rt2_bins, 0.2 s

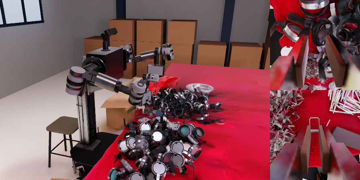R 333 -23 38, 0 0 -100, -26 -97 0, 8. L 352 236 195, 0 0 -100, 100 0 0, 17. Camera 856 -1677 856, -32 88 -34, 94 34 0

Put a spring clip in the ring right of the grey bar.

0 128 128 137 128 128 128 234 128 128 128 128 128 128 194
